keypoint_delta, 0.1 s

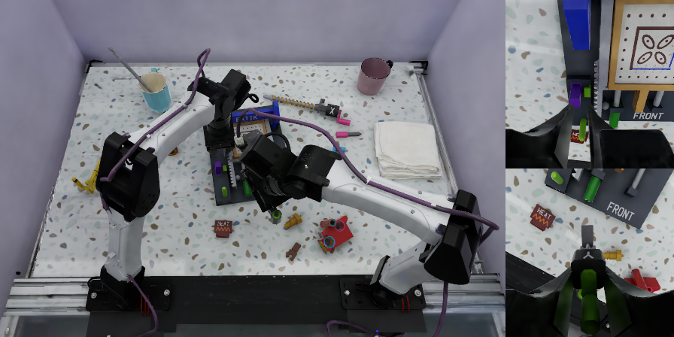R 34 779 357, -27 87 42, 83 -1 56, 36. L -86 849 518, -8 97 25, 99 4 17, 17. Camera 949, 0 88 48, 100 0 0

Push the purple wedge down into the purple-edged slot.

R500500500530500520470500480 L497504497488503490497500492
